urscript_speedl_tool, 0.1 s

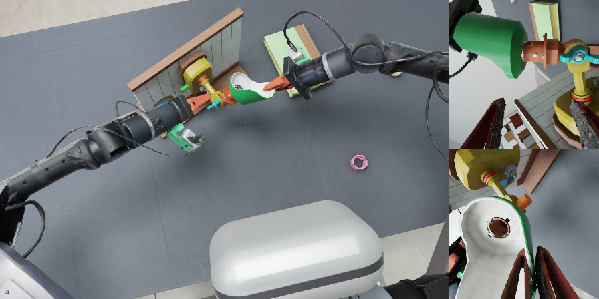R 108 780 361, -79 61 -7, 61 76 -22, 3. L -57 751 325, 70 43 57, -55 83 5, 51. Camera 1029, 0 96 27, 100 0 0

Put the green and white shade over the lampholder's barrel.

speedl(in_tool([-0.008, -0.001, 0.001, 0.00, 0.00, 0.00]), a=5) # right
rq_move(255) # right
speedl(in_tool([0.000, 0.000, 0.000, 0.00, 0.00, 0.00]), a=5) # left
rq_move(112) # left
